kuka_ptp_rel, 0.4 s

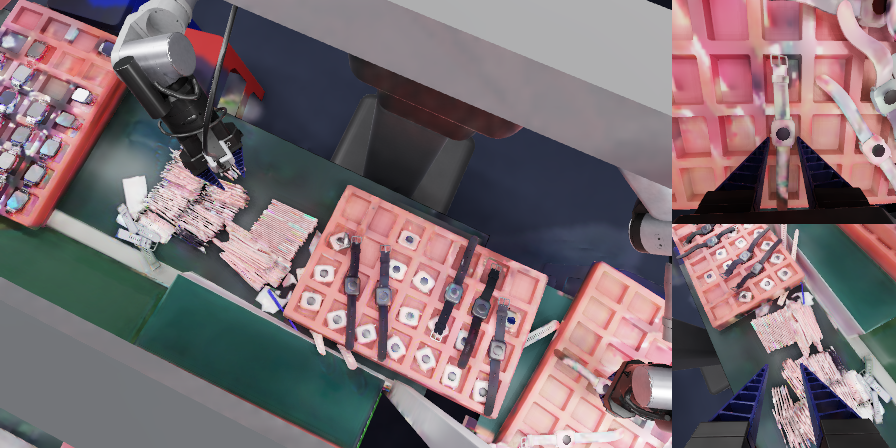R joints 13 -63 -22 -125 -91 77 -133, 286 -300 191, 29 50 -82, 87 -50 0, 47. L joints -24 63 -11 -51 59 70 29, 328 616 33, 7 21 -98, 98 -17 3, 41. Camera 453 14 1086, -19 -9 -98, -42 91 0

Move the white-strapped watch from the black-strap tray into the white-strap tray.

R: GRIP(47.3)
L: PTP_REL {A1 1.49, A2 2.29, A3 1.10, A4 -4.11, A5 0.98, A6 2.52, A7 -2.03}
L: GRIP(47.5)
